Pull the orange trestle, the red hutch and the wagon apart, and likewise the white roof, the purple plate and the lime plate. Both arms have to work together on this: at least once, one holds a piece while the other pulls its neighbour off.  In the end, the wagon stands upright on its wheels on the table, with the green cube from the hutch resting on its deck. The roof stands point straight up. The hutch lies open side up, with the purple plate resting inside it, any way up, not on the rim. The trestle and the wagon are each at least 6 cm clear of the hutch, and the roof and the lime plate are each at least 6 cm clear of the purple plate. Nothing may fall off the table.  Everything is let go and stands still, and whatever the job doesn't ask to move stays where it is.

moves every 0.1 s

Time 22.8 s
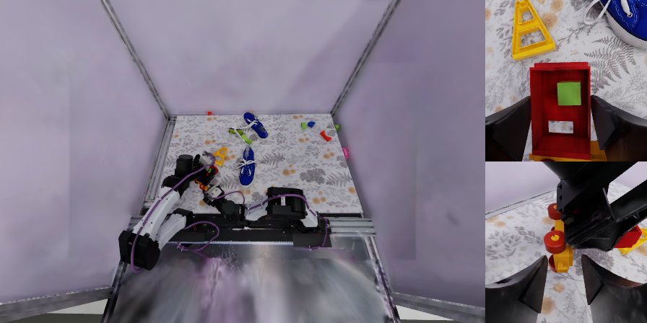C560 R450710339430497572571489569042 L452712362548562562571514431067

R491511507498498497500
R495511504499497497500
R497511502499498497500
R498511502499498497500
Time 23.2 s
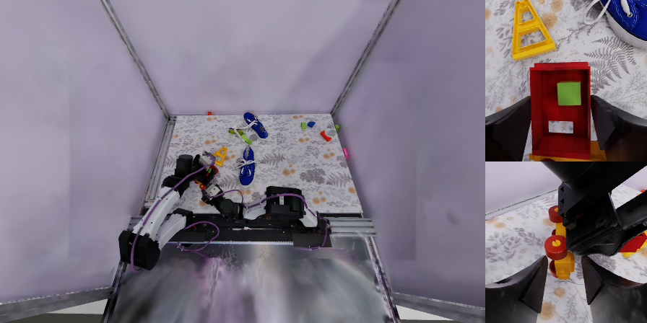C560 R448710340430498571571489570042 L452712362548562562571514431067

R498510501499498497500
R499509501499498497460
R498509501499498497460
R499508502499499498471
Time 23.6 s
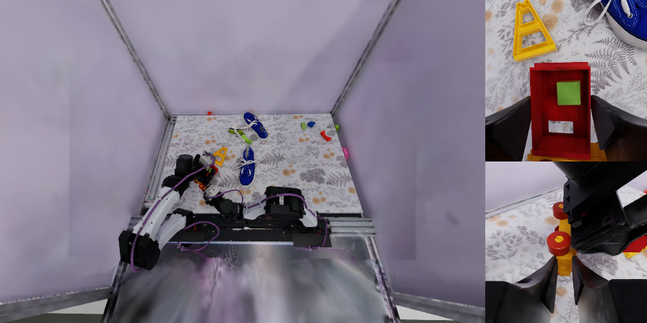C560 R448711339428498570569488571018 L452711362548562563571515431067

R501508503498500498483
R501507503498500498483
R501507503498500498483
R500507501 L501501499
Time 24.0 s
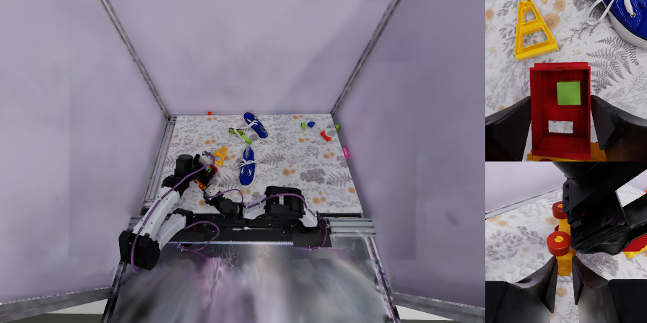C560 R447711339428499569569489571018 L451711363547562563572515432067

R499507499 L502501499
R495508494 L502501498
R491508490 L502500498
R488508486 L503500498
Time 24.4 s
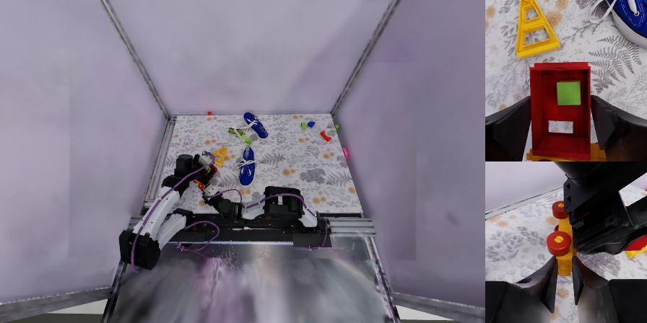C560 R446711339429499570570489570018 L450712363545562564572516433067

R486508482 L504500498
R488508483 L505499498
R492500484 L502500499
R494489487502500503490
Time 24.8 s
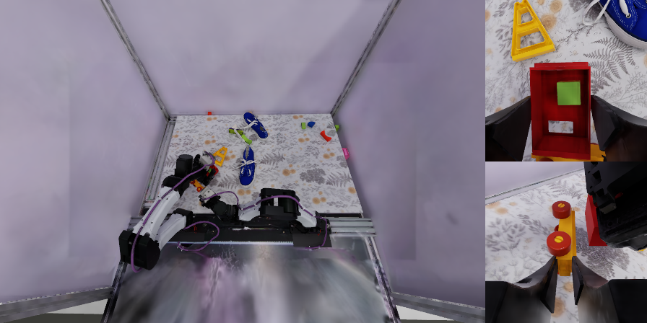C560 R444718337429505570569486571018 L452712362549562562571514431067

R495483489502500505490 L498500501
R497483491502501506490 L497500501
R499485493502501505490 L497500501
R499485493502501505490 L498501501
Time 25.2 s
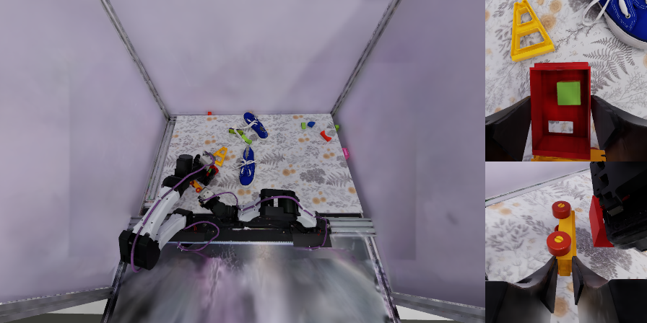C560 R443718336428505570569486572018 L452712362549562562571514431067

R499485493502501505490 L498500501
R498485494502501505490 L498500501
R498486496502501505490 L498500501
R499488499501500504490 L498500501
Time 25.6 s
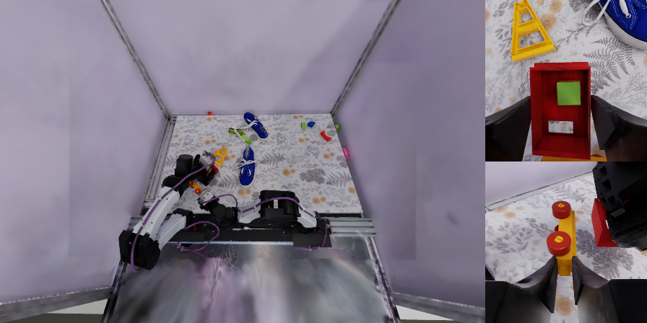C560 R442716334429502570569488571018 L452712362548562562571514431067

R500492501 L498500501
R500496501
R500497500
R500498500
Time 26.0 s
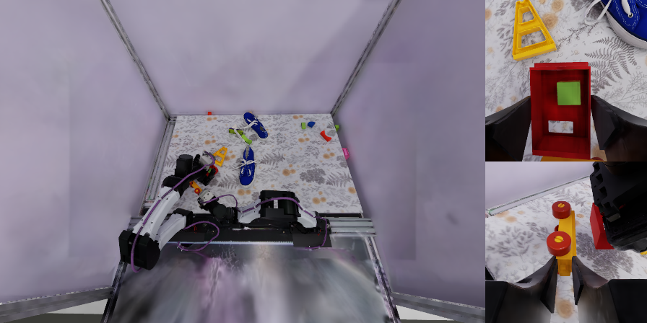C560 R442714334429500570570489571018 L452712362547562562571514431067

hold
hold
R500498499
R500498499
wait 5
R504499495
R508499492499500499490
R519499482498501497490
R530502474497501495490
